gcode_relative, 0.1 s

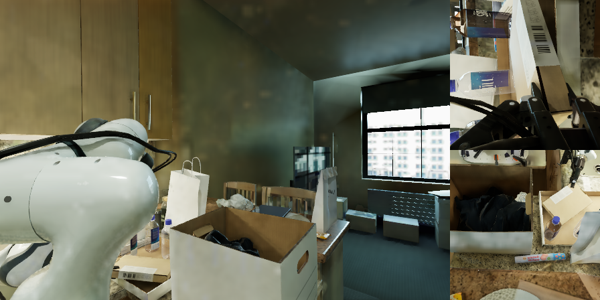R 299 466 59, 89 -27 -37, -37 5 -93, 28. Camera -106 -354 514, 80 59 0, 59 -80 -1

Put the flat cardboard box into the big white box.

G91 G1 X-2.9 Y-0.3 Z11.9 A-0.1 B0.1 C0.2 S0.0
